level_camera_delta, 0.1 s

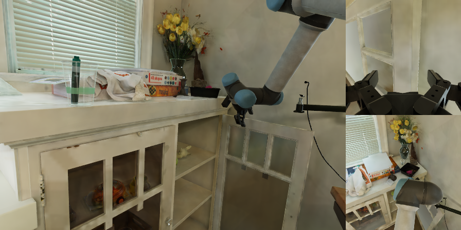R 420 182 1036, 55 72 43, 54 -69 47, 85. Camera 466, 1 17 98, 100 -6 0

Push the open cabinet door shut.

R514522509500500500501
